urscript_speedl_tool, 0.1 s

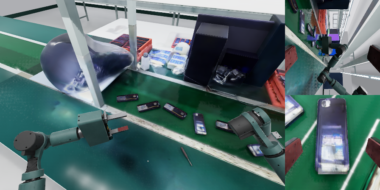R 527 565 272, 57 82 5, 9 -1 -100, 69. L -69 431 298, 96 0 29, 0 -100 0, 78. Base. Camera 620, 0 69 72, 100 0 0

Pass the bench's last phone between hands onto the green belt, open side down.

speedl(in_tool([0.005, -0.002, -0.161, 0.00, 0.00, 0.00]), a=5) # right
rq_move(52) # right
speedl(in_tool([0.000, 0.000, 0.000, 0.00, 0.00, 0.00]), a=5) # left
rq_move(24) # left
set_base([0.000, 0.000, 0.00])
